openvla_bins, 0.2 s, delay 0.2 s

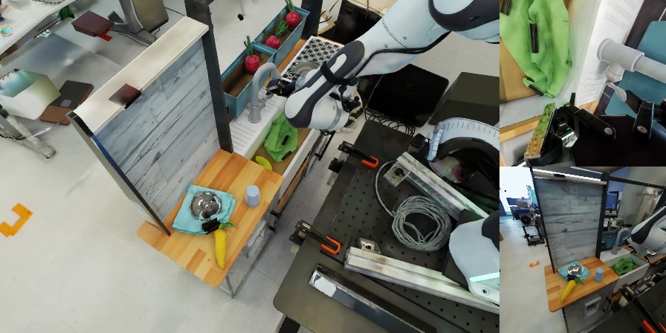R 97 -236 1056, -44 0 90, -81 -43 -40, 85. Camera 848, 0 -52 -86

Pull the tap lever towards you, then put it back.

128 128 128 128 128 128 254
